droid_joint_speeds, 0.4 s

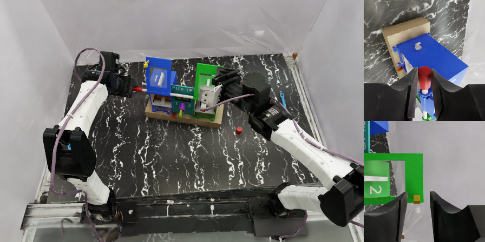R joints 32 70 59 0 -7 -75, 365 -92 337, 76 62 -18, 31 -10 95, 35. L joints -8 97 86 -45 -1 -86, 429 216 199, 56 -5 -83, 81 -19 56, 18. Camera -184 18 967, 51 1 -86, -2 -100 -3

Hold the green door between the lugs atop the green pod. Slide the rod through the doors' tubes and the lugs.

[-0.01, -0.14, 0.01, -0.15, -0.01, -0.02, 0.61, 0.00, 0.00, 0.00, 0.00, 0.00, 0.00, 0.84]
